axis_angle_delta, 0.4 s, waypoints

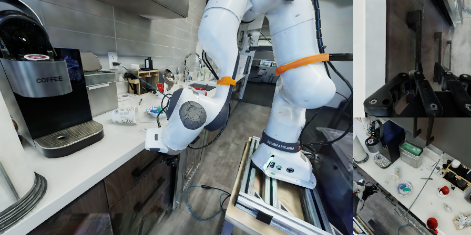R 393 268 -69, 50 -29 -81, -86 -3 -52, 26. Camera 103 649 334, 46 -79 -41, -84 -53 7

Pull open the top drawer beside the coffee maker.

position: 1.0 0.8 -0.6; rotation: 0.04 -1.00 -0.04 1.8; gripper: 2.6
